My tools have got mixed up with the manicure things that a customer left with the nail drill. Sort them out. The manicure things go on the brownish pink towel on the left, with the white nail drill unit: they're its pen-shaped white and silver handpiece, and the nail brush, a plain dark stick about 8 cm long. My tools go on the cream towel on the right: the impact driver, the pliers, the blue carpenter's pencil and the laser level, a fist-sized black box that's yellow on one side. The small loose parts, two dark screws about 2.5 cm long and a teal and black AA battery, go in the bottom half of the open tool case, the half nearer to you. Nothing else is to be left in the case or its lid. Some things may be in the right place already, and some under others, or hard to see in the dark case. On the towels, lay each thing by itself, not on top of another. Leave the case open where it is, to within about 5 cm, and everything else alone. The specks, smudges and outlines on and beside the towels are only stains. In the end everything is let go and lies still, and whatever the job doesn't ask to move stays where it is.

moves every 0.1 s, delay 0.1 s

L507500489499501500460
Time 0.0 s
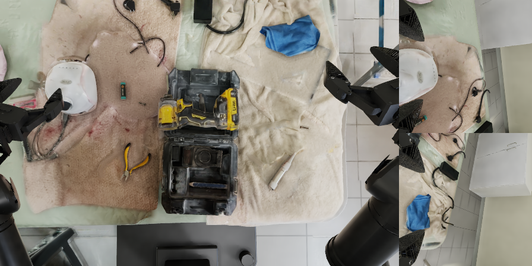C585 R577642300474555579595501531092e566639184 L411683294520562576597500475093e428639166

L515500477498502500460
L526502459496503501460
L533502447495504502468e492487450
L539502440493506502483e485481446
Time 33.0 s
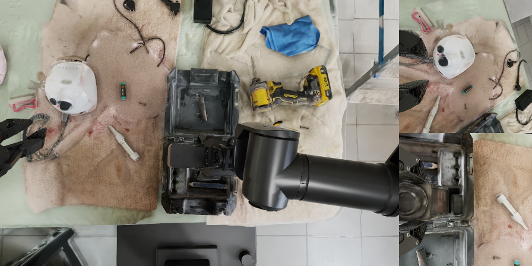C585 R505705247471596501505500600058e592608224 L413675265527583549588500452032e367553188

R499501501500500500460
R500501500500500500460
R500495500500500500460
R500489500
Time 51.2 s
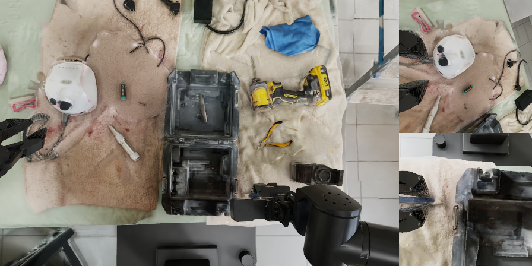C585 R546716219485599500498500600013e616602198 L413675265527583549588500452032e367554188

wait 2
R499500499500499500520 L507500505500498501500
R500500500500499500520 L515500510499497501500
R500488500499500501517 L522498513498497500500
R500475502500501501507 L521498515499496500500
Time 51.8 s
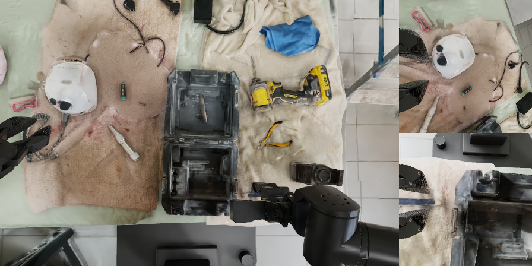C585 R546716218485599499497500600028e617602197 L416676267524584548589501455032e367560187

R503458506501507503500 L521497516500496499500
R505446508501511506500 L520496515500496499500
R516443519502516508500 L527494524499492499500
R522444525502519509500 L531498527497491500500
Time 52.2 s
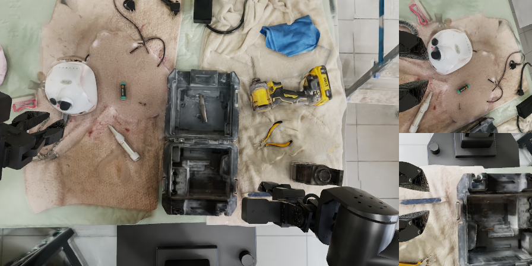C585 R547698220478598501509501600032e623591193 L422677271518587546592501461032e369586181

R534452536504521508500 L541502530496490499500
R539459541505522509500 L540505530495488500500
R548471545505523508500 L546515531493487500500
R552478548506523508500 L548524532492485500500
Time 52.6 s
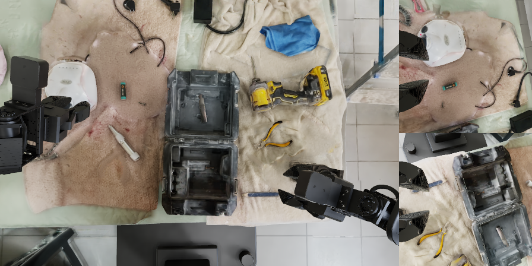C585 R558680233465593513539501592032e630568181 L436680281508590542598501478032e384611194

R552485548506523507500 L545539527491484500500
R553490546505522506500 L537549522491485499500e558526530
R548494544506519506500e499492499 L521545511493490500500
R547497542506517505500e500498503 L510536503495493499500
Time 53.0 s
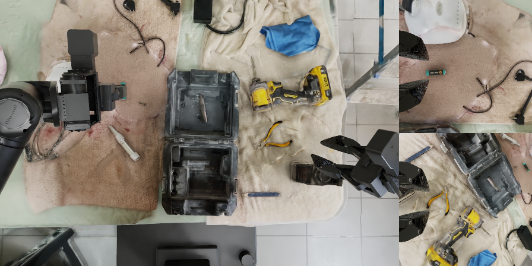C585 R575673251461587531563501578032e630558175 L450694291500594533600501498032e405623208

R538501529503512503500 L501518502498496500500
R527501522502507501500 L500506500
R512500512501503501500
R503499505
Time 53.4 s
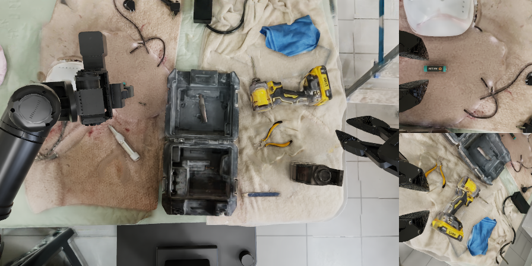C585 R591673265464583543576500565032e630559176 L452703292499596529600500504032e410625209

hold
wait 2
L498508505
L497516510
L498523507
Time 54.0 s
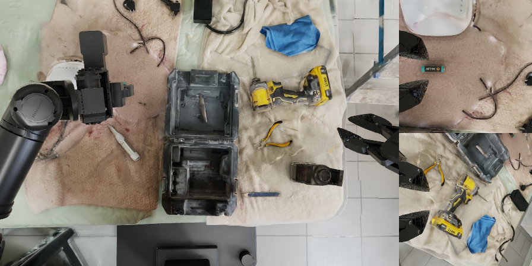C585 R591673266464582543577500564032e630559177 L452705293499595530600500504032e411625210

L499526503
L500524499
L500520498
L500513499
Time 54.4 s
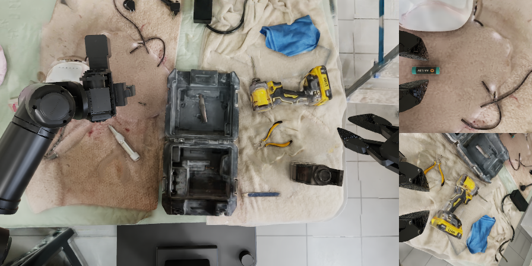C585 R591673266464582543577500564032e630559177 L451714295499595530600500504032e413625212

L500509499
L500504501500500500468
L500502500500500500468
L500500500500500500478
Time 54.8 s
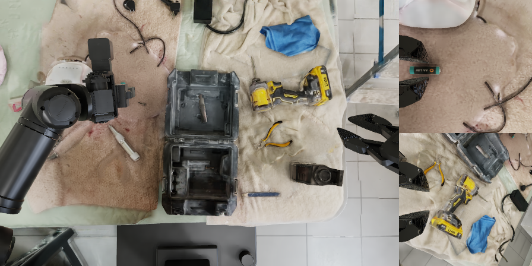C585 R591673266464582543577500564032e630559177 L451718295499596530600500504018e414625212

L500500500500500500488
L500491500500500500488
L500482500500500500488
L500475501
